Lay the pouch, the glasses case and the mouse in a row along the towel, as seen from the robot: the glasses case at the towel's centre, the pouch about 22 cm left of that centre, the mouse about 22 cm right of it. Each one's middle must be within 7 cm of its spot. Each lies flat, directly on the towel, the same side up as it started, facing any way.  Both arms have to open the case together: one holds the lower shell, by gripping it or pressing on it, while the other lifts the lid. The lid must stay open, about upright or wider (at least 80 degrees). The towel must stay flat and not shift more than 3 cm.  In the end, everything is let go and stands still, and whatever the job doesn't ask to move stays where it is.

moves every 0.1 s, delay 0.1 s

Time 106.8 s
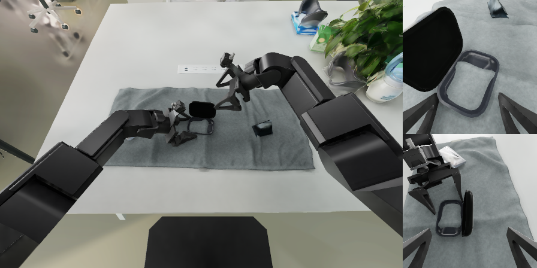C561 R514611343423564503510507599099e589583279 L491637330580554524530498405078e410588259

R539483464503500500500 L466471497
R539484462503500500500 L465463497
R537483463503500500500 L461456497503500501522
R536484464503500500500 L459453498503500501522
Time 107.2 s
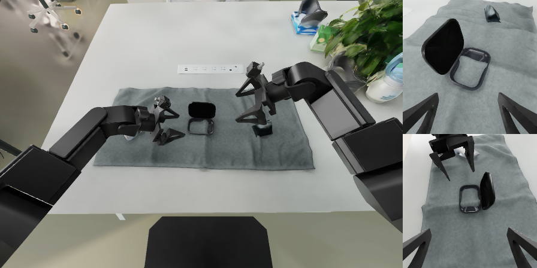C561 R529607325423564503510507599099e606584264 L477623327580554524530497405093e399582254

R531485470503500500500 L456455499503499501512
R526487475 L456458499503499501500
R515490488 L462465500503500502500
R507492497 L468470501503500502500
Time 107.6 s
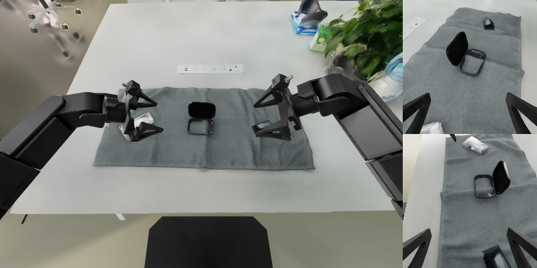C561 R537605316424564503509506599099e614583256 L463611325580555524531498405099e390575250

R503492503 L483479503
R502492503 L491486505
R502492503 L497491504
R503493503 L498491504
